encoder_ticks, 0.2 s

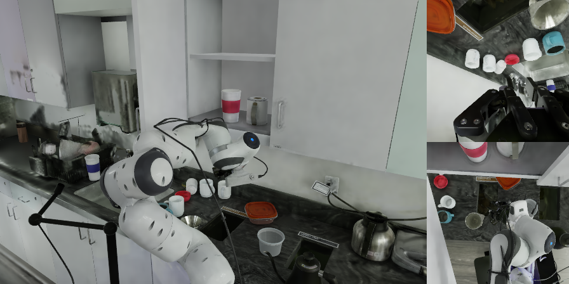R joints -44 -42 36 -146 74 121 -86, 492 85 317, 54 47 -70, -64 77 2, 28. Camera -708 -267 887, 90 30 -31, 31 -95 0
1551,1570,2458,386,2886,3427,1065,28

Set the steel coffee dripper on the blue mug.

1591,1563,2500,307,2971,3496,987,28
